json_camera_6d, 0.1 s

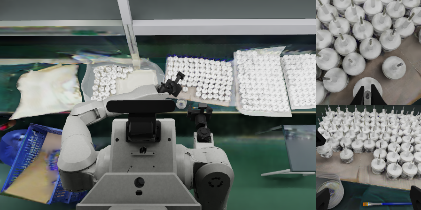R 232 5 1198, 1 -72 70, 100 0 -1, 89. L 123 -117 1293, 43 -20 88, 75 62 -22, 8. Camera 1257, -1 -34 -94
{"right": {"position": [0.232, 0.005, 1.198], "rotation": [-0.008, -0.696, -0.718, 1.000, 0.004, -0.015], "gripper": 0.089}, "left": {"position": [0.123, -0.117, 1.293], "rotation": [0.498, -0.759, -0.419, 0.753, 0.618, -0.225], "gripper": 0.008}}

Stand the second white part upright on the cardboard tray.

{"right": {"position": [0.232, 0.005, 1.198], "rotation": [-0.007, -0.696, -0.718, 1.000, 0.004, -0.015], "gripper": 0.089}, "left": {"position": [0.125, -0.112, 1.303], "rotation": [0.506, -0.755, -0.417, 0.746, 0.626, -0.228], "gripper": 0.000}}
